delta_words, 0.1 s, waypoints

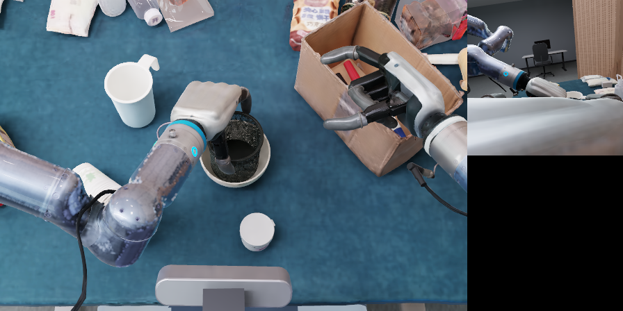R 132 606 373, -100 -3 6, 6 15 99, 96, tips -19 73 135, -29 159 142, -34 76 91, -46 75 79, -60 76 58. L 9 752 375, 49 86 -13, 25 1 97, 95, tips 7 72 135, 17 159 137, 25 79 87, 42 76 78, 55 79 64. Camera 859, 1 91 42, 100 -1 0

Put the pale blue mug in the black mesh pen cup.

R left 17 down 5 away 6 open 7t500500500i500500500 L left 6 up 21 tipaway 0 open 7t500500500i500499500
